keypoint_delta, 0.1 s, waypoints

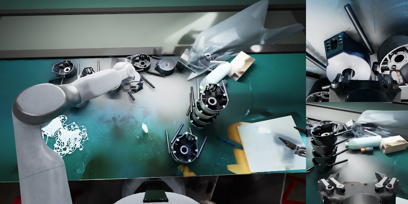R 562 615 126, -41 58 71, 87 1 49, 90. L -164 813 519, -12 88 45, -99 -8 -12, 45. Camera 867, 0 92 40, 100 0 0

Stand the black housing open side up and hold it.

R450486499513502508492500495 L503454497545504506456497495
